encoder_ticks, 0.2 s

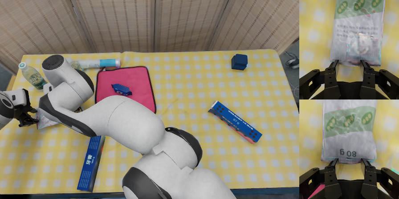R joints 34 67 22 -52 -15 117 -106, 551 324 49, -6 9 -99, 94 34 -2, 44. L joints 22 24 7 -124 -19 148 70, 497 517 57, 8 -11 -99, -94 -35 -4, 42. Camera 222 -12 870, 40 0 -92, 0 -100 0
2431,2807,2293,1455,1874,3384,848,44,2303,2325,2128,634,1827,3729,2847,42

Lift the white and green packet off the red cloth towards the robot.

2405,2741,2311,1348,1889,3439,878,44,2277,2295,2120,606,1832,3710,2826,42
